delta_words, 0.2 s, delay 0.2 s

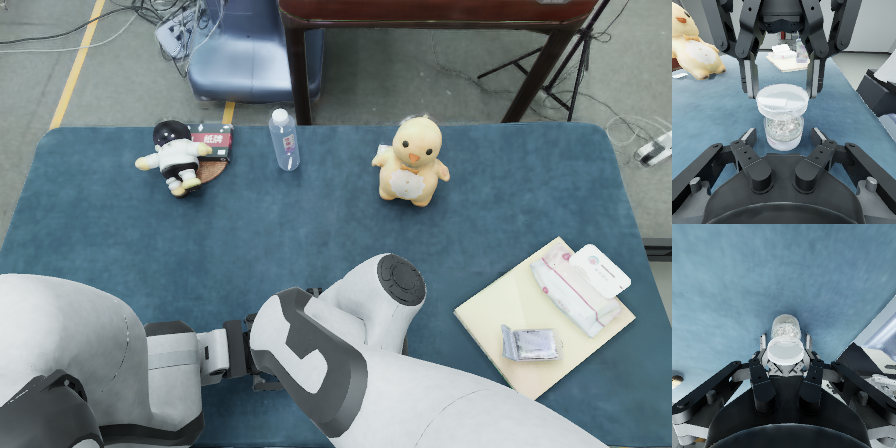R -58 760 100, -42 90 -9, 20 -1 -98, 56. L -74 832 95, 87 47 18, 20 0 -98, 85. Camera 851, 0 92 39, 100 0 0

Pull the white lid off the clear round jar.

R away 1 tipaway 0 close 40 L left 24 up 13 near 5 open 1
